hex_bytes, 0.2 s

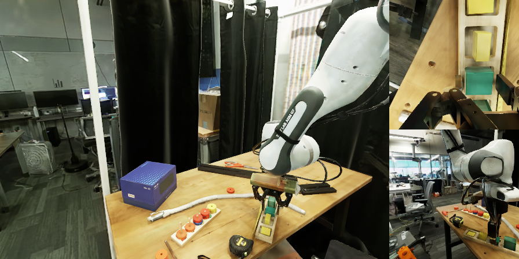R 266 497 617, 0 100 0, -87 1 49, 45. Camera 527, -1 27 96, 100 5 0

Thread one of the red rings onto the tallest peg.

7DF8566E17FB7FB7D773F
